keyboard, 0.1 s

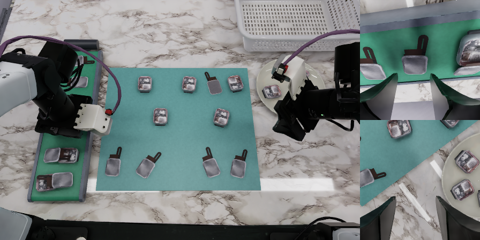R 239 593 267, -52 78 35, 57 1 82, 59. L -288 655 272, -1 100 -1, -13 -1 -99, 49. Camera 704, 1 92 40, 100 -1 0

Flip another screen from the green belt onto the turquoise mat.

L> f3 x1
